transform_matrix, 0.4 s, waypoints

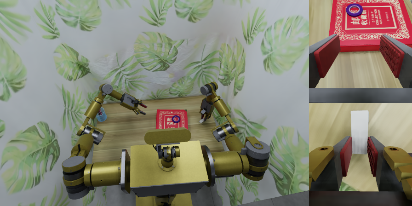R 477 -379 64, -17 3 -98, 82 56 -13, 21. L 513 98 208, -13 -73 -67, -98 17 0, 54. Camera -193 46 1306, 57 -2 -82, -7 -100 -3
right matrix: -0.547 0.819 -0.173 0.477 0.828 0.560 0.029 -0.379 0.121 -0.127 -0.984 0.064; gripper: 0.021
left matrix: -0.120 -0.985 -0.125 0.513 -0.663 0.174 -0.728 0.098 0.739 -0.004 -0.674 0.208; gripper: 0.054

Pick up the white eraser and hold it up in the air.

right matrix: -0.495 0.852 -0.168 0.478 0.855 0.512 0.077 -0.357 0.152 -0.105 -0.983 0.086; gripper: 0.014
left matrix: -0.125 -0.984 -0.128 0.513 -0.662 0.179 -0.728 0.091 0.739 -0.006 -0.673 0.206; gripper: 0.055
